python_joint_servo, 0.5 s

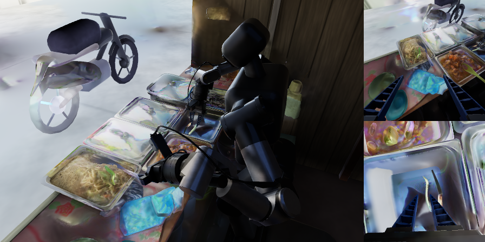R joints -43 -74 50 -110 93 -63 50, 329 -201 55, 1 35 -94, 99 -15 -4, 30. L joints 33 41 71 -130 -72 -81 -56, 247 405 290, 75 -32 -57, -42 -91 -4, 101. Camera -99 923 926, 34 -74 -58, -91 -41 0
right.servo_j([-0.754, -1.299, 0.873, -1.915, 1.618, -1.093, 0.874])
right.gripper.move(0.030)
left.servo_j([0.584, 0.717, 1.239, -2.272, -1.251, -1.407, -0.972])
left.gripper.move(0.101)

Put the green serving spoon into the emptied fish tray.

right.servo_j([-1.034, -1.046, 0.957, -2.116, 1.726, -1.458, 1.875])
right.gripper.move(0.031)
